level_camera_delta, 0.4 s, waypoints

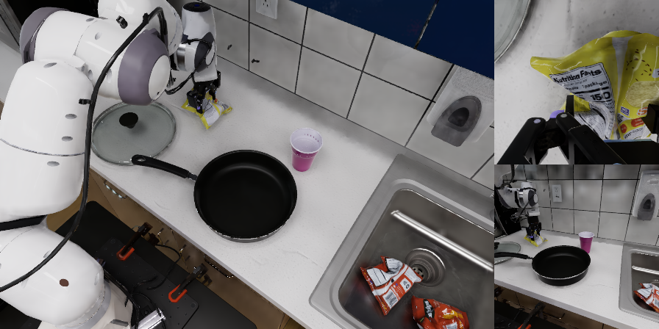R -135 846 834, -3 100 -1, 55 3 83, 65. Camera 887, 0 82 57, 100 0 0

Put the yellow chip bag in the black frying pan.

R504505506502498497441
